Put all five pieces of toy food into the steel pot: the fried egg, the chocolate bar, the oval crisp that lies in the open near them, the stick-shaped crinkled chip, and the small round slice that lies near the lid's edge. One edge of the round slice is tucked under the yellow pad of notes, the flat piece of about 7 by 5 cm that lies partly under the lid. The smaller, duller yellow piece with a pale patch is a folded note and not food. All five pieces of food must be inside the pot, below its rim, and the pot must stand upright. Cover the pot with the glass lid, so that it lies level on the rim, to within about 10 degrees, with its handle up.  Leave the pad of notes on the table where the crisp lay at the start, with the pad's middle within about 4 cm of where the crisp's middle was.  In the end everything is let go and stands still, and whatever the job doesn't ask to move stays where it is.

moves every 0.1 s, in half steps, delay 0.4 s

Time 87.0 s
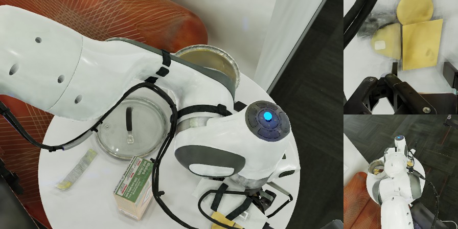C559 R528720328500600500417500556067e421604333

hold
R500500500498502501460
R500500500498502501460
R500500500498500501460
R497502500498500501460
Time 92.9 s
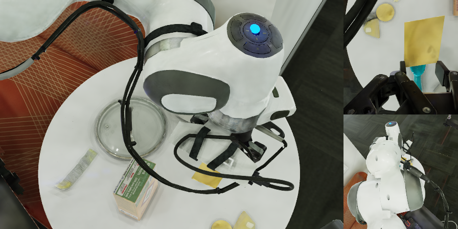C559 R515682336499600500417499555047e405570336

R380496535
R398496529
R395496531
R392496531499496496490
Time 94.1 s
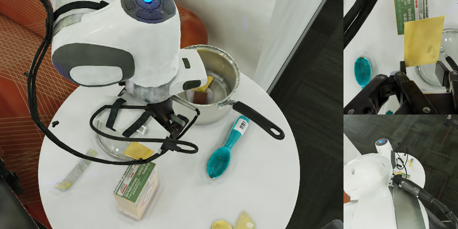C559 R483683349498600500414499552047e386552339

R385504534
R401502526
R400508528502496496490
R398514529502496496490
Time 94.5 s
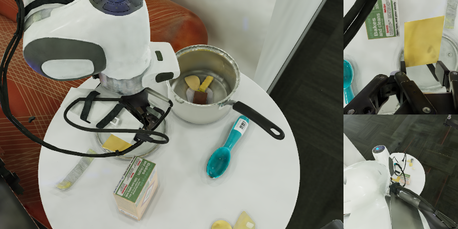C559 R471684355498600500414498550047e380548339

R391522532501496494490
R407518524
R409528523502496496490
R412538521
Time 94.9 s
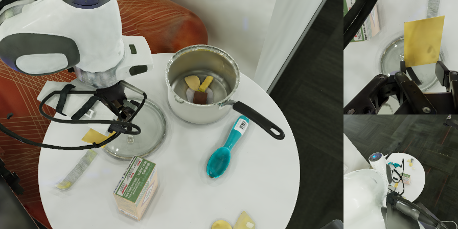C559 R460686359498600500413498549047e374545340

R409550523502496496490
R422542518
R431554516
R440568514500498497490
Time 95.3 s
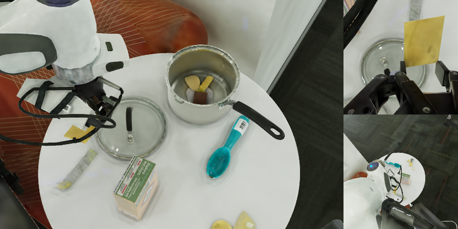C559 R451690363498600500412499548047e372544340

R443580512
R449572509
R459570506
R470560503
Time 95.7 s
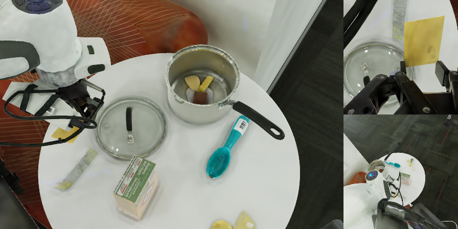C559 R442698366499600500412499547047e373545342

R474554503502498499490
R478546502
R481538502
R486532501
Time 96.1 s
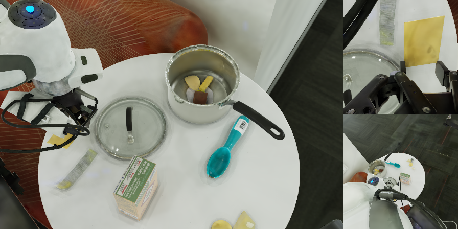C559 R438708368499600500411499546047e380549346

R487526500
R488524501
R488524501
R488524501
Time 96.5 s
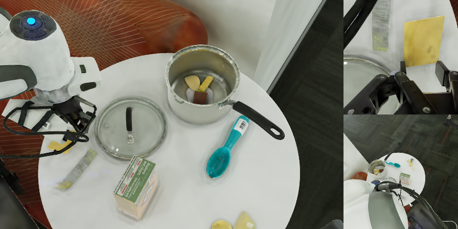C559 R436714368499600500411499546047e384552348

R487518500
R487512500
R487506500
R490502500
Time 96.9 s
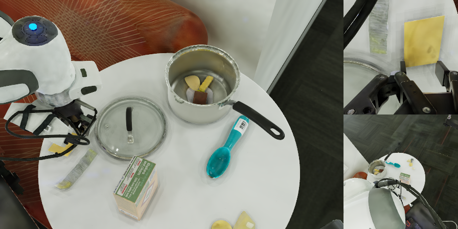C559 R436717368499600500411499545047e387554349

R490500500
R489500499
R488500497
R488500494
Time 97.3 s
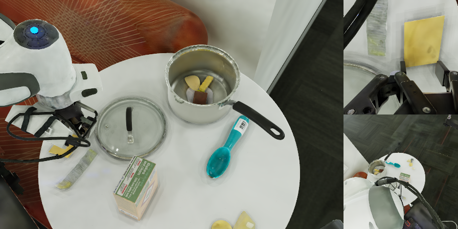C559 R436719368499600500411499545047e388555349

R491498495
R495498497
R499496498
R501496502
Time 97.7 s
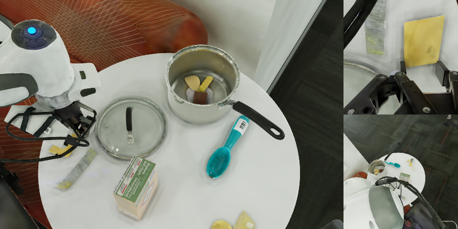C559 R435719369499600500411499545047e389556349

R501496502
R501496502
R501496502
R501496502
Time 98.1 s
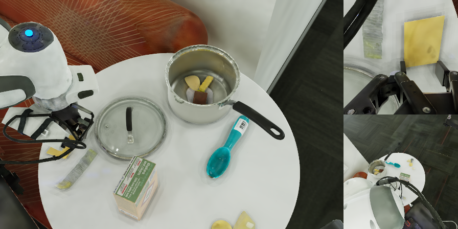C559 R434719368500600501411499546047e389556349

R500496500
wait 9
R500498500500498500519
R500498500500500500519
R500494500500500500519
R500492500500500500512
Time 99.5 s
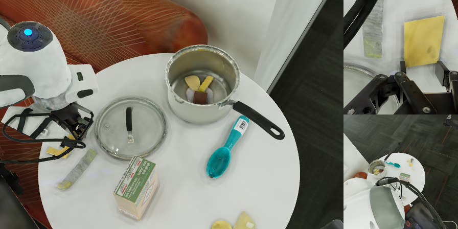C559 R434719368500600501411499546047e388555349

R502464499
R503438498
R513398487498510501500
R524366479498518501500
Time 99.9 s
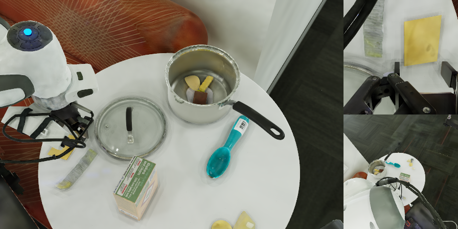C559 R435718368500600501411500545064e387555349

R548354460498532501500
R563356448498544501500
R572388443498546501500
R577420442498542501500
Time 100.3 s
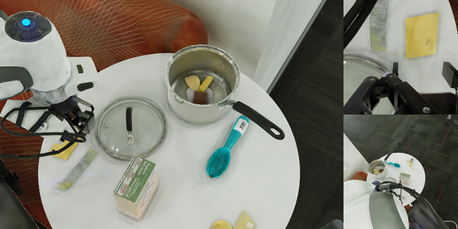C559 R436711368500600501411500546066e382551346

R580448443498538501500
R565474457498530504500
R570486456498530504500
R577492455498532504500
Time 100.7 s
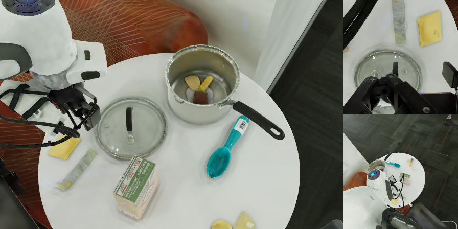C559 R445691361501600501421500561066e368543339

R589496448497534505500
R578504454497528505500
R583508450497530505500
R587512449497532505500
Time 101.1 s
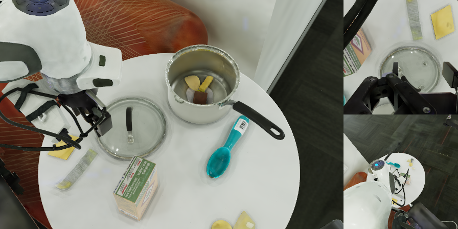C559 R453684355502600502430500572066e366542337

R595510443497534505500
R581512452495528504500
R585512449495528504500
R587514449497532505500
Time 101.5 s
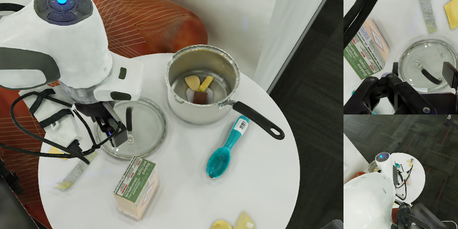C559 R464681348502600502442499581066e371544336

R595512443497534505500
R583512450497528505500
R586514448497528505500
R589514445497532505500
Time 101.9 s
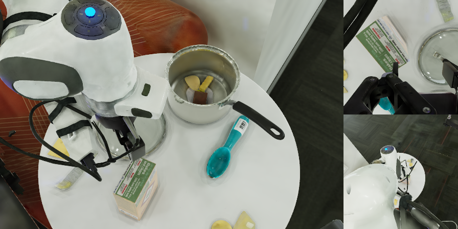C559 R472680342502600502451499587066e376546337

R597514439497534505500
R583514448497528505500
R585520446497530505500
R589524445495532507500
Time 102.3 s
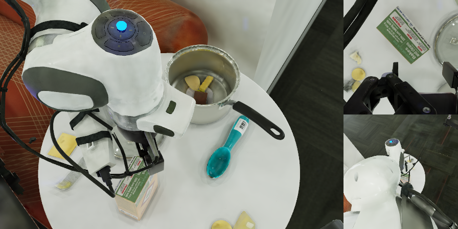C559 R482679336502600502463499593066e382549336

R597528439495534507500
R585528449495528504500
R585540449495528504500
R583550448497530505500
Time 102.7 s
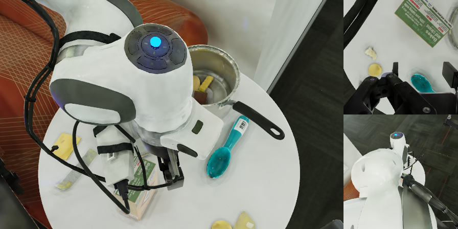C559 R493679328502600502477498597066e390554336

R590558443497534505500
R577552450497528505500
R573568453494528505500
R566582458494528505500
